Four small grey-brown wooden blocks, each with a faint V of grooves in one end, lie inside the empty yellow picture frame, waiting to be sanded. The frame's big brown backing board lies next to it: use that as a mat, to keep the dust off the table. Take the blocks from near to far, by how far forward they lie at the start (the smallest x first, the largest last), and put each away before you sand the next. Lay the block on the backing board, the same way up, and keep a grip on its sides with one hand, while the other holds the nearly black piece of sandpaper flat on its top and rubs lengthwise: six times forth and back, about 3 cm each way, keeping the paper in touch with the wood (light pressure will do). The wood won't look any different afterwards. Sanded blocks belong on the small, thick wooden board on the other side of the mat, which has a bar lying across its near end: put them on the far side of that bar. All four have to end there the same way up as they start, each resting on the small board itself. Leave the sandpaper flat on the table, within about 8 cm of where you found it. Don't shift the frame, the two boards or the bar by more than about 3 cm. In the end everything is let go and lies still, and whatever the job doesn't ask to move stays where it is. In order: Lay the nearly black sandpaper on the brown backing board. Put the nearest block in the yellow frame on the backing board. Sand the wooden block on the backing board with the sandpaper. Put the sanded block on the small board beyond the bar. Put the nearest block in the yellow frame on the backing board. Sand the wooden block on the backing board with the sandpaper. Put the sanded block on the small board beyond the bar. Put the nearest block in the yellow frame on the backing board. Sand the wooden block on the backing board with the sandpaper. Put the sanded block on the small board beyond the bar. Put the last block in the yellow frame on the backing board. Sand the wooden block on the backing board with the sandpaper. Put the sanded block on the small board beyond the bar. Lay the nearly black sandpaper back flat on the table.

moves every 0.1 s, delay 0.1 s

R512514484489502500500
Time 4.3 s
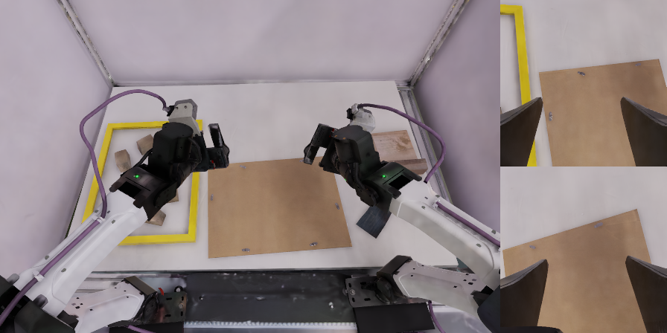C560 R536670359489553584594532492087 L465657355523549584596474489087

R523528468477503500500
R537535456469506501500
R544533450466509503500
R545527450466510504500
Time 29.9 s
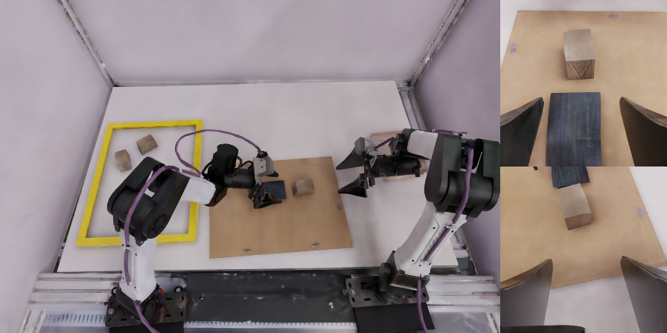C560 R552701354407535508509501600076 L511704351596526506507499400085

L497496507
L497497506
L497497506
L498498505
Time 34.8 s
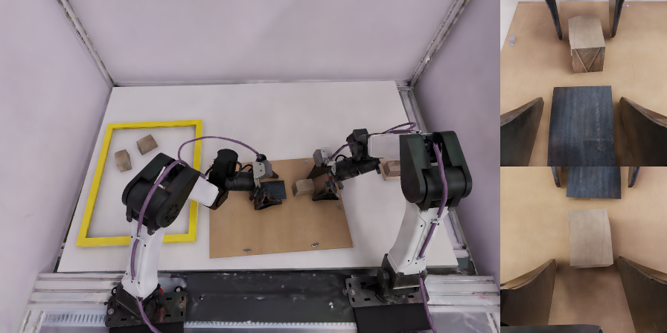C560 R533712352413547488487500599069 L511711353597524507507501400085

L499503499
L498503499
L498503499
L499503499
L499503499
L499503499
L498503499
L499503499
L499503499
L499503499
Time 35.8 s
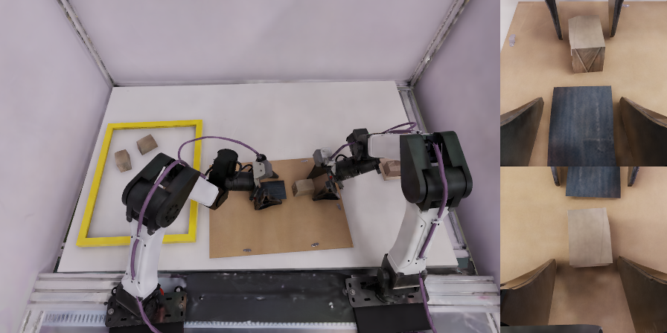C560 R534712352413548488487500599069 L511711353597524507507501400085

L499502499
L499502499
L499502499
L499502500
L499502500
L499502499
R499499500500500501460 L499503500499500501489
R499499500500500501460 L499503501499500501490
R499499500500500501460 L499503501499500501483
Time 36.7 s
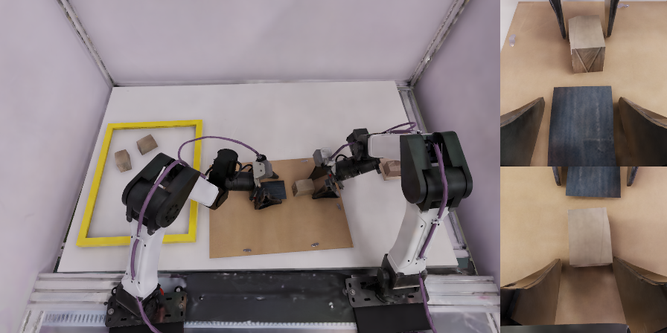C560 R534712352413548488487500599048 L511711353597524507507501400079

R499499500500500501462 L500503500499500501490
R500499500500500501463 L499503499499500501484
R500499500500500501463 L499503499499500501490
L499503498498500501460
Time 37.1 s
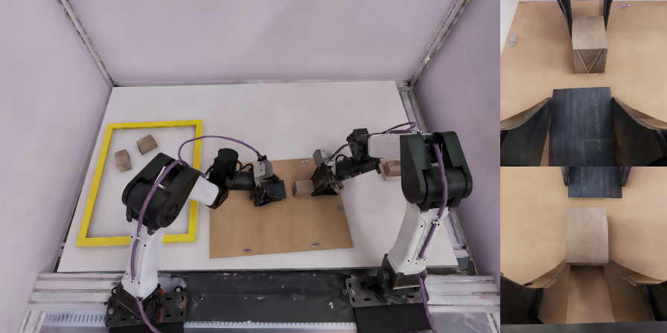C560 R534712352413548488487500599038 L511711353597524507507501400065

L499504498497500501460
L500498499497500502460
L502493500496500502490
R501501500 L504484503498499502490
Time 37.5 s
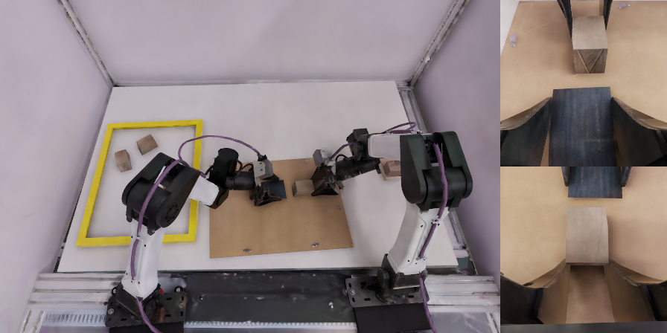C560 R534712352413548488487500599038 L512711353597525507507500400065

R502503501 L506476507500498501490
R502503500 L505477507
R501503500 L506471505503496498490
R501503500 L508466502504495497490
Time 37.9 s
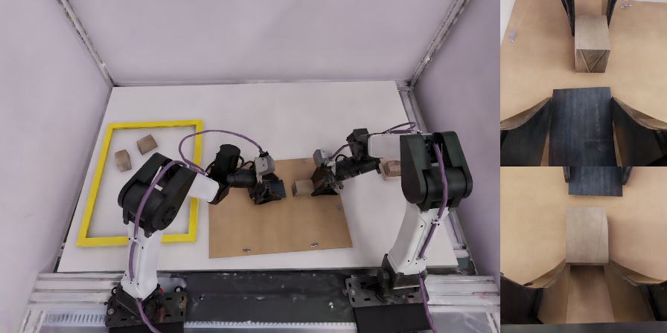C560 R534712352413548488486499599038 L511710354595529507509495401065

R501503500 L508463501505494496490
R501503500 L508461498507495495490
R500503499 L509459499509497494490
R500503499 L510458500511499492490
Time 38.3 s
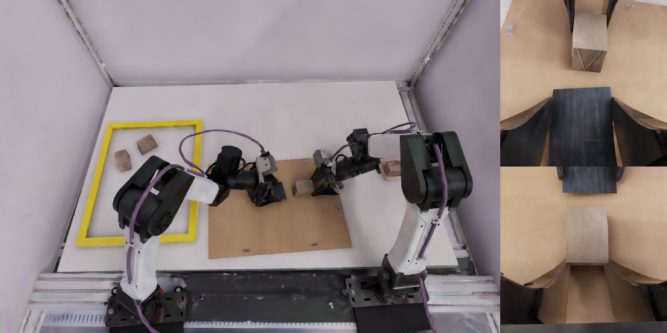C560 R534712352413548488486499599038 L511710352593534511515490402065

R500503499 L511457501512500491490
R500503499 L511457501512501491490
R500503499 L512457501512501491490
R500503499 L512456502513501491490
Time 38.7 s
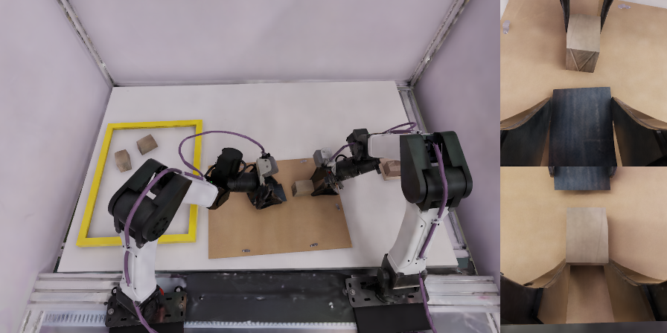C560 R533712352413547488486499599038 L511708350593535513517490402065

R501503500 L511458503512501491490
R502503500 L510461504512502491490
R502503500 L510463506512502491490
R502503500 L510464506512502491490
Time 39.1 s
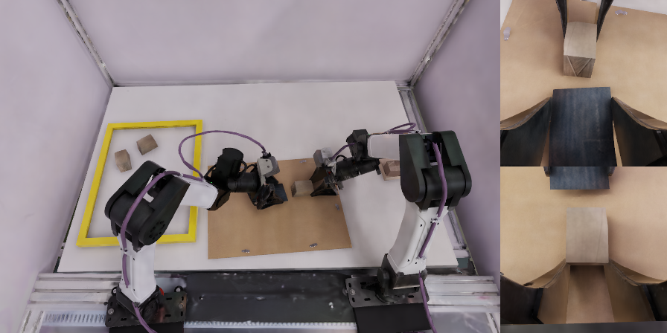C560 R533712352412546488486499599038 L511706349593535514518491402065

R502503500 L510464506512502491490
R502503500 L510464506512502491490
R502502500 L510466506511502491490
R502502500 L509472505510502492490
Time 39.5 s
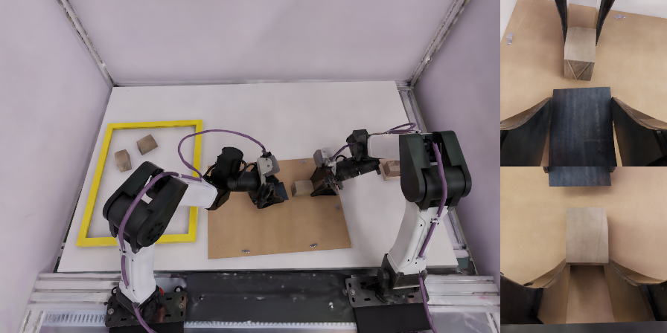C560 R533712352412546488486499599038 L512704349593533514518493402065

R502502500 L507481504507501494490
R502502500 L504489503505501496490
R502502500 L503494501503501497490
R502502500 L501497501
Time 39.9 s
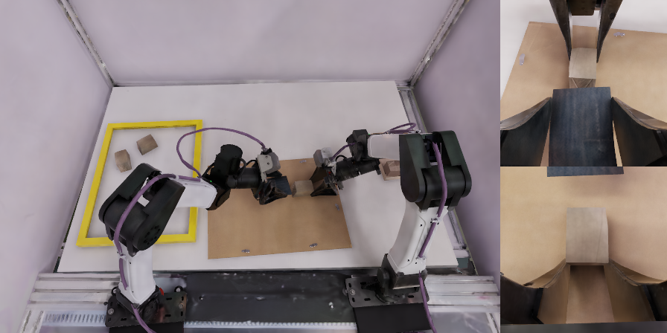C560 R533712352412546488486499599038 L514698350595527516517498401065

R502502500
R502502500 L500502499
R502502500 L499503499
R502502500 L499504499
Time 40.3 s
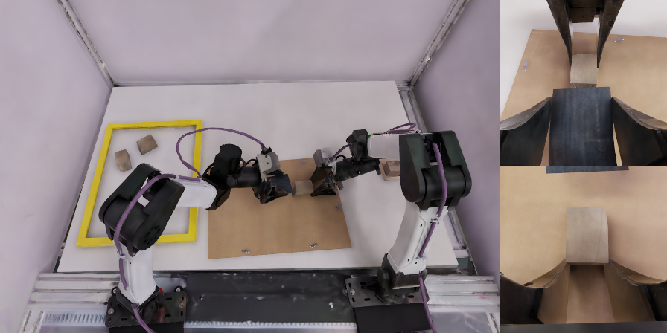C560 R533712352412546488486499599038 L514697351596525516516500401065

R501502500 L499504499
R501502500 L499503500
R501502500 L499503500
R501502500 L499503500
L499503500
L499503500
L499502500
L499502500
L499502500
L514501502499499501490
L529502504499498501490
L536502506499497501490
L541507509500497500490
L539513511501497500490
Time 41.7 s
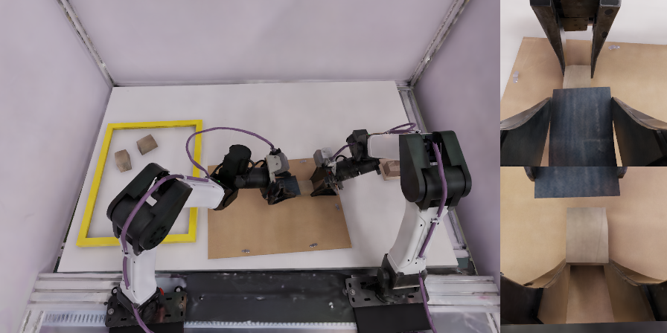C560 R533712352412546488486499599038 L523697349596525513514499401065

L528518512501497500490
L521518511502497499490
L513514510503497498490
L511517508503497499490
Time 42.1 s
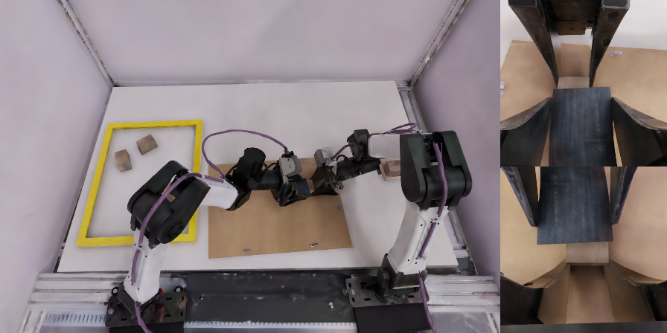C560 R534712353412546489487499599038 L529702350596525513514499401065

L497516504502499500490
R497501498 L483515500501500501490
R496501497 L467515498499499503490
R496501497 L455517496497498504490
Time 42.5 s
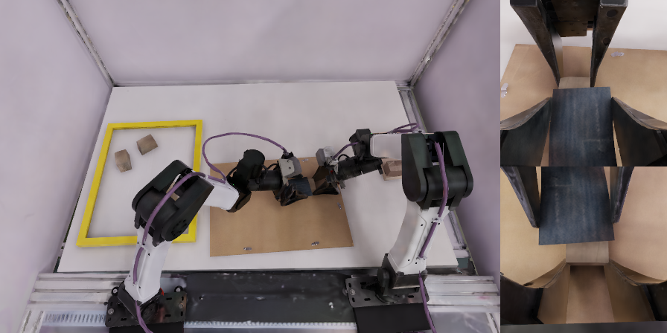C560 R535712353412546490488499599038 L529702351597521513513502401065

R497501497 L460516498495497505490
R498501498 L487515502494495506490
R498501498 L515517502494494506490
R499501498 L523517502494494506490
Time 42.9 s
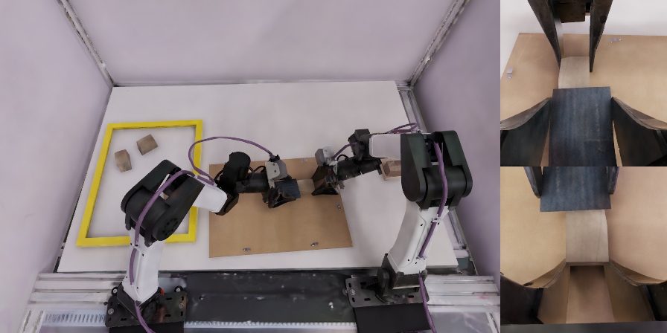C560 R534712353412546489487499599038 L521703350597521513513502401065

R499501498 L535515503496495505490
R498501498 L541513502497499504490
R498501497 L532515501497499504490
R497500497 L505513499497501503490
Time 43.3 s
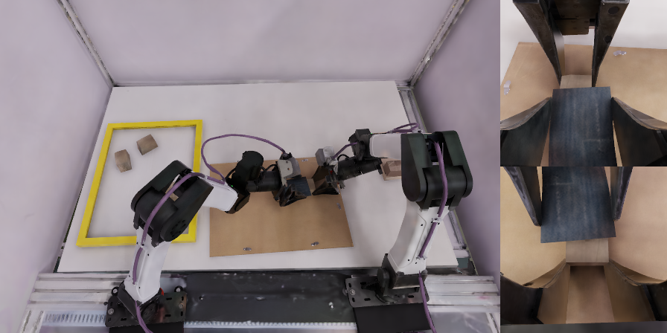C560 R535713353412546490488499599038 L530702351596522515515502401065

R497500497 L477511499498501503490
R497501497 L470511499498501502490
R497500497 L459512497496500504490
R499501498 L452514500495496505490
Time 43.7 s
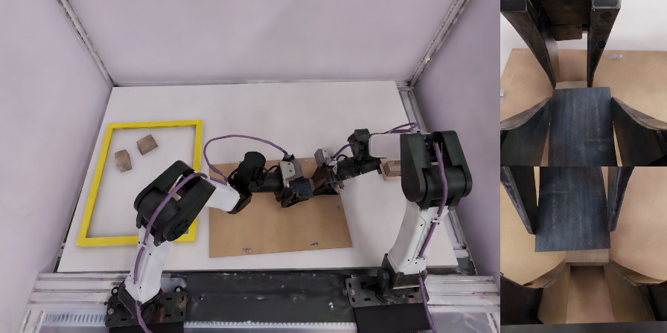C560 R534713353412546489487499599038 L529703350597521512512503401065

L460513501495495505490
L487516503495494506490
L515518504495494506490
L523518503495494506490
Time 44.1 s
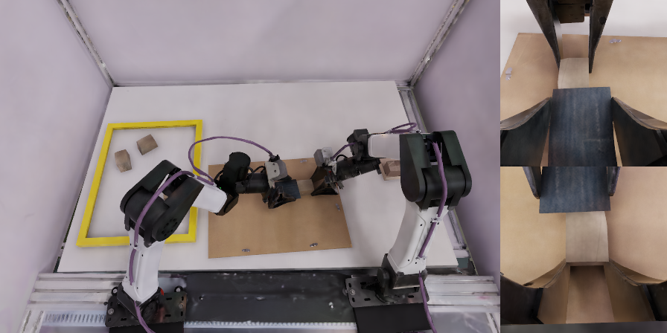C560 R534713353412546488486499599038 L521703349597521513513501401065

L535516505496496505490
L541517502497499504490
L533518501497499503490
L505516499498500503490
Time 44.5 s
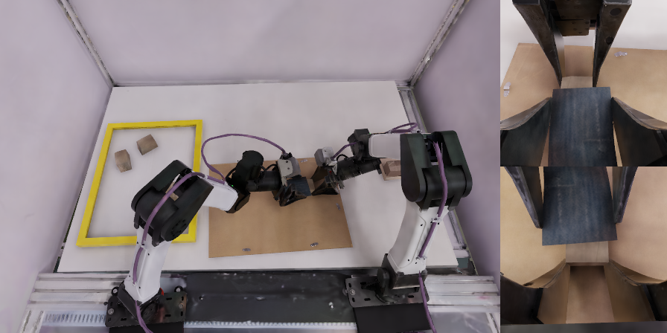C560 R534713353412547489487499599038 L530703351596522515515502401065

R499500498 L477516498498501503490
R498500498 L470517497498501503490
R498500498 L459518495496500504490
L450519499493496506490
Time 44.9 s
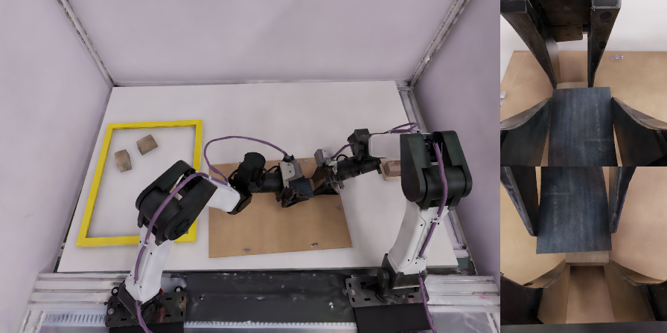C560 R534713353412547489486499599038 L529703349597519511511505401065

L458518501493495506490
L485519503493494507490
L513520503492493507490
L521519503493493507490
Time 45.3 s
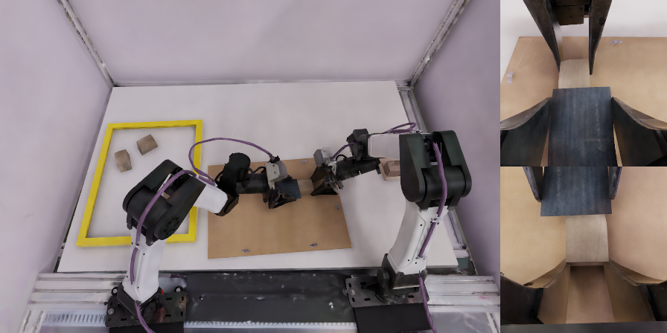C560 R533713353412546488486499599038 L521703349597520513512503401065

L532517504494495506490
L540516502496498505490
R499500498 L532517501496499504490
R499500498 L505515499497500504490
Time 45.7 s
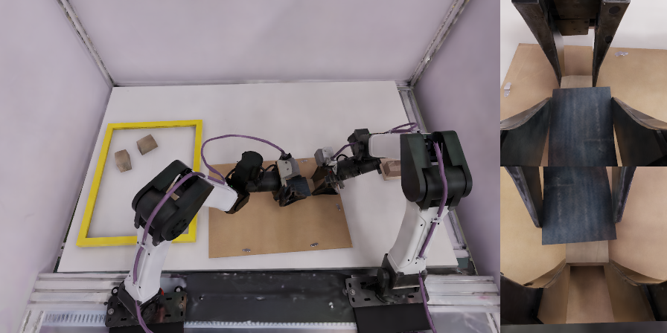C560 R534713353412547489487499599038 L530703351597521515514503401065

R498500498 L477515498497501503490
R498500498 L469515498497501503490
R498500498 L458517497496499504490
R499500498 L450517500494496506490
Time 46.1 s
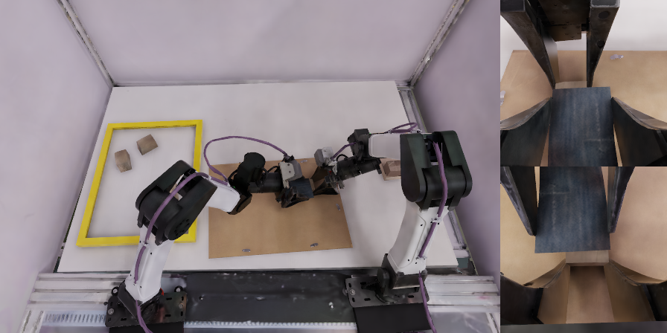C560 R534713353412547489487499599038 L529703350597520512511504401065

L459516502494495506490
L486519503493494507490
L514520503493493507490
L522520502493493507490
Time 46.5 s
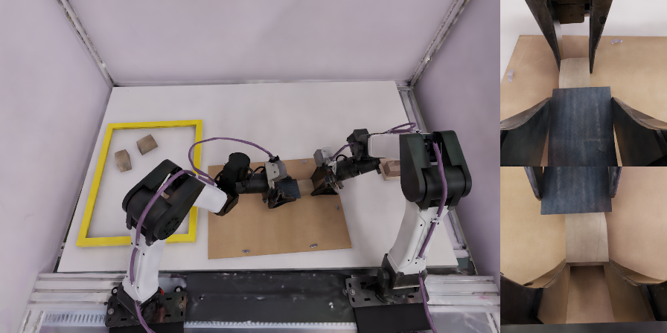C560 R534713353412547488486499599038 L521703349597520513512503401065

L533518504495495506490
R499500498 L540516502496498505490
R499500498 L532518501496499504490
R498500498 L505516498497500504490
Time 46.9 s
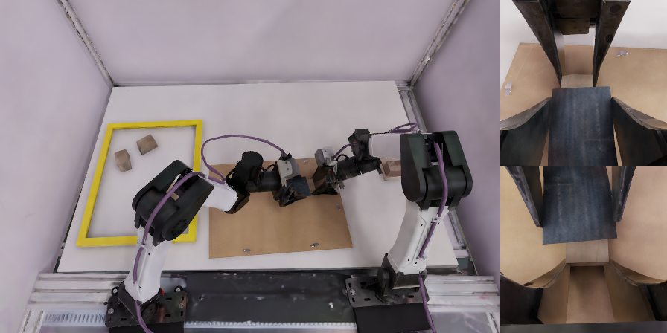C560 R534713353412547489487499599038 L530703351597521515515503401065

R498500497 L477517497497501503490
R498500497 L469516498497501503490
R498500497 L458517496496500504490
R499500498 L450520499494496506490
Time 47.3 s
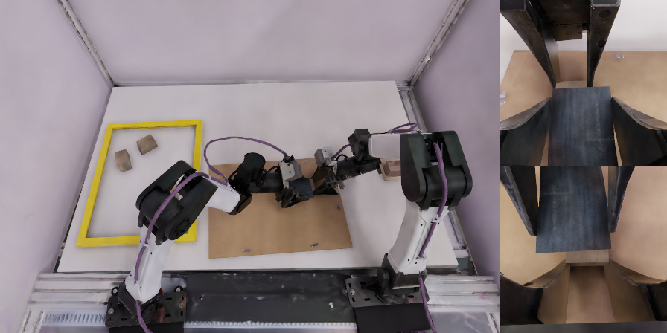C560 R534713353412547489487499599038 L529703350597519512511504401065

L458521501494495506490
L485524503493494507490
L512526504493493507490
L520526503493493508490
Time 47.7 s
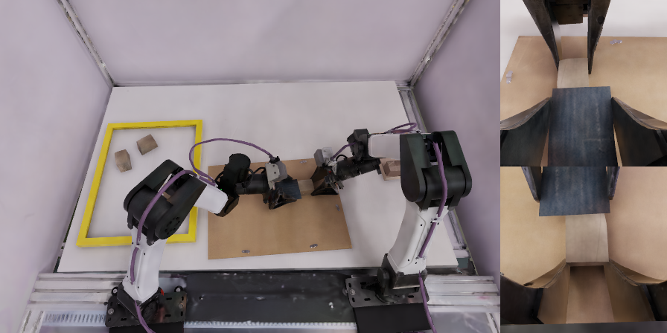C560 R534713353412547489487499599038 L521703349597520512512503401065

L531524505494494507490
R497500497 L540523502495497506490
R496500497 L532522500495499506490
R496500497 L505523496495500505490
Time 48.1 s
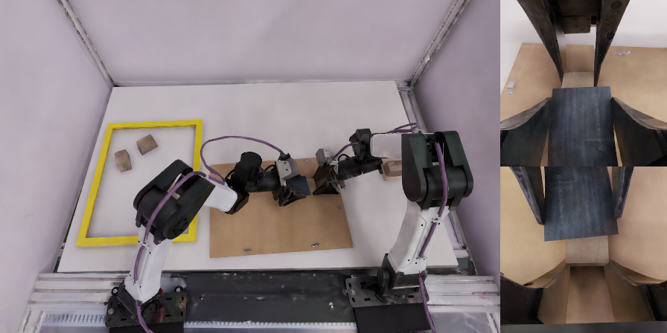C560 R535713353412547490488499599038 L530703352597520515515504401065

R495500496 L481520494496501505490
R495500497 L477521495495502505490
R495500497 L462522494494500506490
R497500497 L451523496493498507490
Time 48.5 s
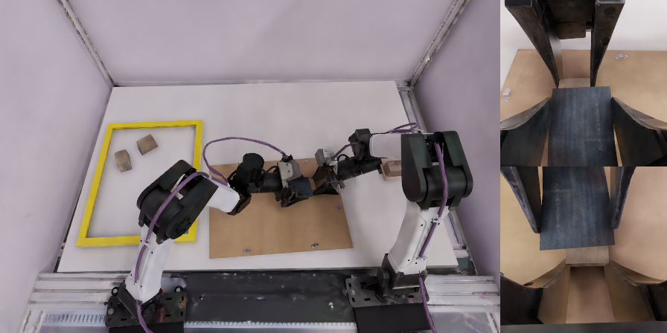C560 R534713353412547489487499599038 L529703350598518512512505401065

L456523498493496508490
L483525501493494508490
L512525501493494508490
L520524501493494508490
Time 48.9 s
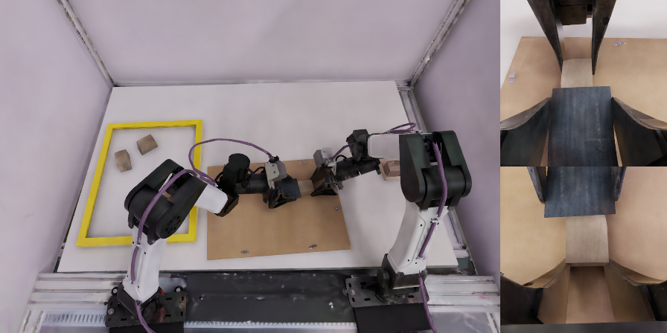C560 R533713352412546488486499599038 L521703350597519513513503401065

L532522503494495507490
L540520501495498506490
R497500498 L533518499495499506490
R496500498 L505519496496500505490
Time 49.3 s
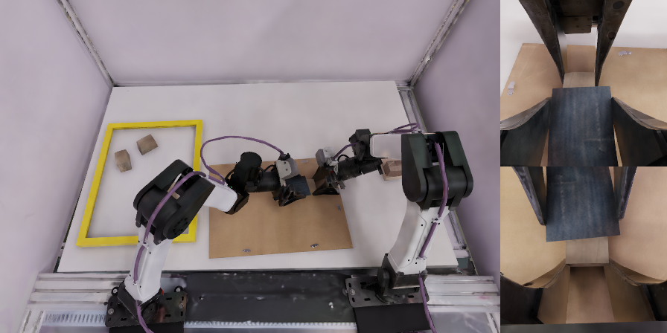C560 R535713353412547490487499599038 L530703352597520515515503401065

R496500498 L478517495496501505490
R495500498 L469516497497501504490
R496500498 L463517495495501505490
L462519498495498506490
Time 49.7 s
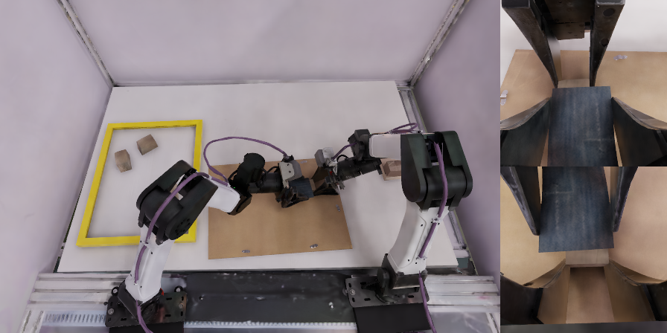C560 R534713352412547489487499599038 L529703350597519512512504401065

L463520500494496506490
L466522502494495507490
L472520503494495507490
L482519503495495507490
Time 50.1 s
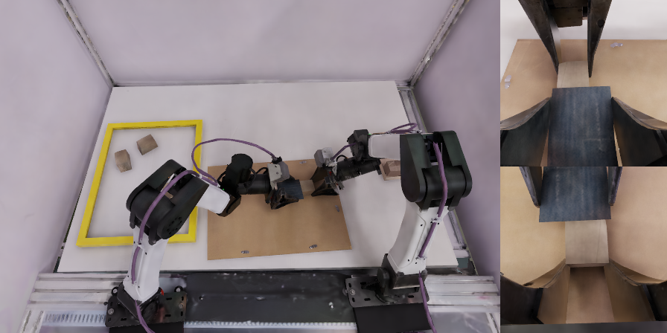C560 R534713352412546488486499599038 L522703349597519512511503401065

L490519503495495507490
L494519503495495507490
L497518503495495507490
L500519503495495507490
L503518503495496507490
L501517504495495506490
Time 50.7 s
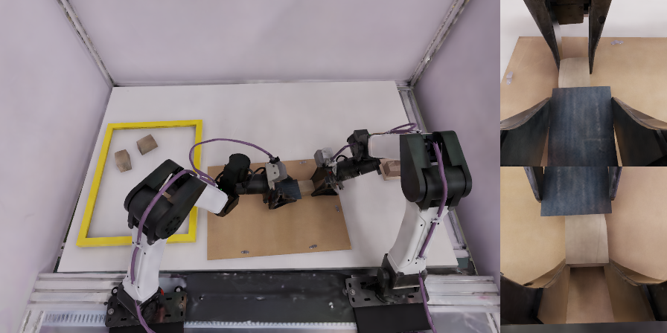C560 R534713352412546488486499599038 L521703349597519512511503401065

L501517504495495506490
L500517503495495506490
L500517504495495506490
L500516504495495506490
L500500500500500500490
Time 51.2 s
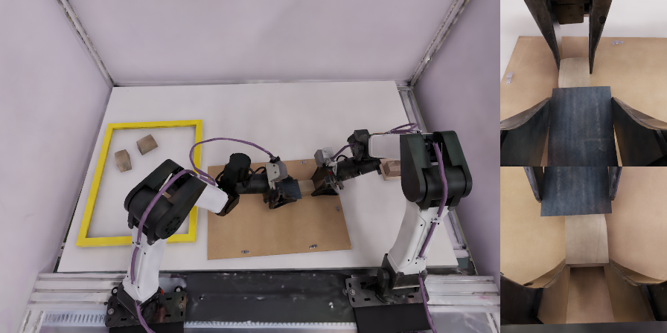C560 R534713352412546489487499599038 L521703349597520512511503401065

hold
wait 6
L498495497497502505490
L497490493494505509490
L490484499496505507490
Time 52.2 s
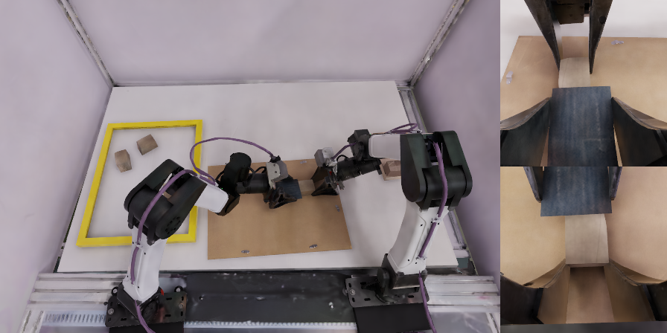C560 R534713352412546489487499599038 L521703349597522511511501401065

L483479505500505504490
R499483499498499499490 L471489510503504500490
R498465498497500499490 L461498516504503498490
R498451503500500499490 L469512513504502497490
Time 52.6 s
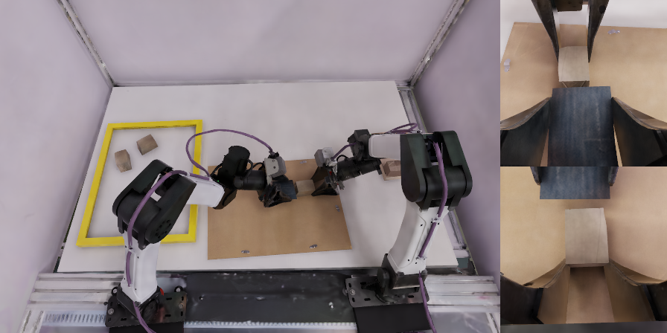C560 R534712352413548487487502599038 L514703351596528510511497401065

R496439511506499501490 L481524506503503498490
R499433519507506505490 L496526498503504498490
R502432522505514508490 L501527494501505499490
R518432524503525508490 L501513495502505498518
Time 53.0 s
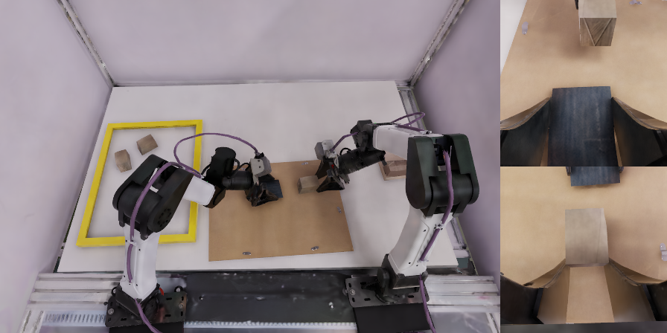C560 R537705353417554488489504599038 L508710353595528512513497401065

R532430529503534508490 L500510495500504499518
R545432536506539508490 L499510494499503500518
R550437539509540508490 L499510495
R554447543510539508490 L498498495498502501500
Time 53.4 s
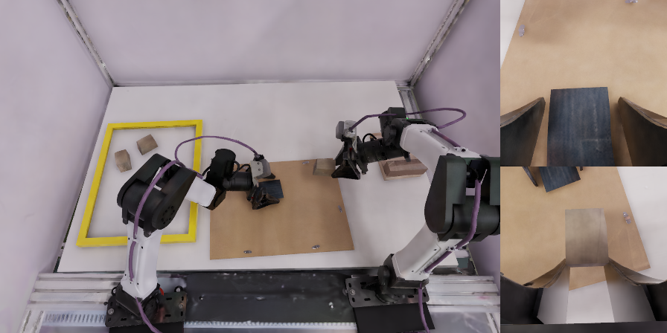C560 R549691359419556516523505597038 L509711353596526510511499401082

R557456545511538507490 L497486494497502502500
R561462545512537506490 L491481497493494504500
R563464545513536505490 L484477501490486506500
R564465545513536504490 L471470503489476508500
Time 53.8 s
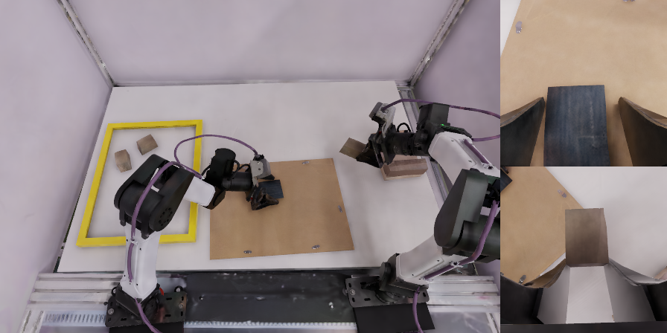C560 R572687371436557552566506575038 L507710351595530512514494401082

R565466546513536503490 L461463506489469509500
R567463548515536501490 L449463506489464510500
R570461549515536500490 L441466507490461511500
R571462549515535499490 L431478507489459511500
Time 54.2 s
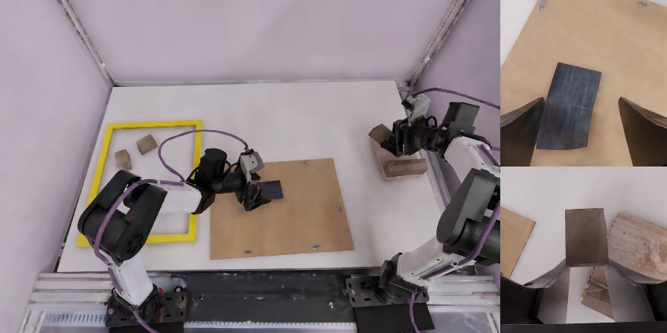C560 R591686379460557572589504546038 L498701350587540530538488408082

R572460550515534498490 L424490505487459512500
R560457549519526496490 L422497503486458512500
R548455548522519494490 L422499501486458512500
R529480538520508494490 L423495501487459512500
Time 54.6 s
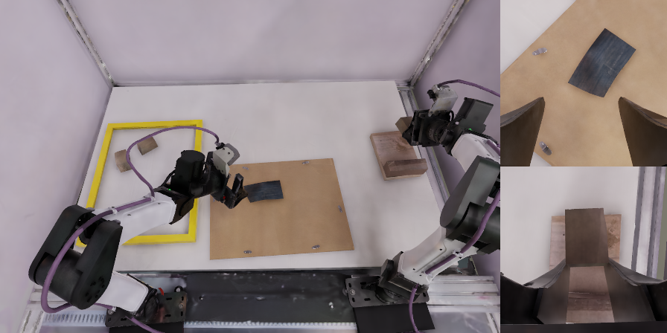C560 R610688388489558580599503511038 L477697350565553554570485431082

R518502531518500495490 L424491502488459511500
R508519520513496497490 L424489503489459511500
R500530510508495499490 L426486503490459511500
R498508511509494499490 L426482507492460510500
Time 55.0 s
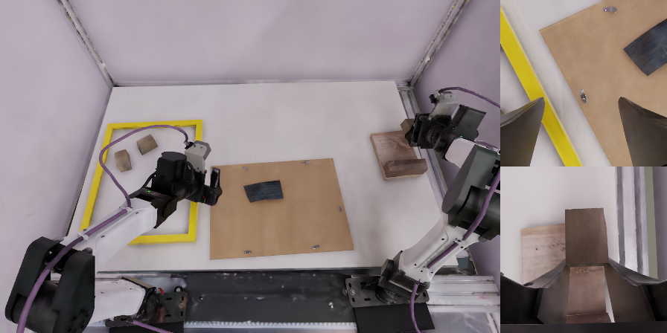C560 R616699391497558582600502503038 L456697349534568565592488464082

R499483517513494497490 L425479509495460509500
R500469520515493496490 L432488511496460509490
R499469518514493497490 L442497511496461509489
R498471516513493497490 L460505510496470507482
